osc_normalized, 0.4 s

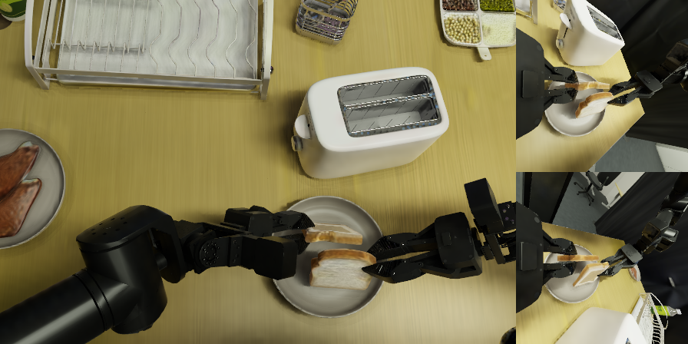R 230 -28 105, -12 83 -55, 94 -10 -34, 12. L 288 63 86, 16 -77 -62, -94 8 -34, 8. Camera 152 211 927, 27 -8 -96, -3 -100 7

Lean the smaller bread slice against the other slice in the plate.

[0.010, 0.007, -0.033, 0.000, 0.000, 0.000, 0.79, -0.021, 0.008, -0.043, 0.000, 0.000, 0.000, 0.87]
